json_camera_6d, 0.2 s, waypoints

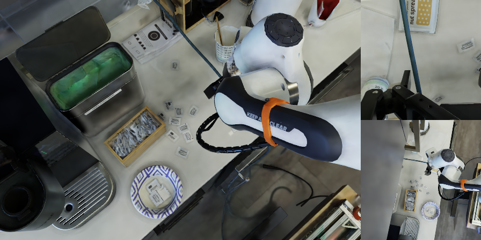R 125 -98 785, -14 16 98, -82 53 -21, 88. Camera 837, -2 -36 -93
{"arm": {"position": [0.125, -0.098, 0.785], "rotation": [0.550, 0.833, -0.059, -0.823, 0.529, -0.209], "gripper": 0.088}}

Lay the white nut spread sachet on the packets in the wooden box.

{"arm": {"position": [0.123, -0.027, 0.819], "rotation": [0.475, 0.824, -0.309, -0.880, 0.449, -0.157], "gripper": 0.089}}
